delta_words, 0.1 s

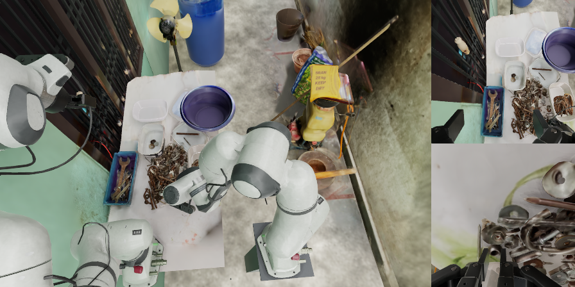R -119 1176 410, 17 90 40, -92 0 39, 18. L -426 581 455, -3 89 45, 100 1 3, 88. Camera 1197, -2 87 49, 100 2 0

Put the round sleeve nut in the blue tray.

R up 6 near 1 close 18 L right 0
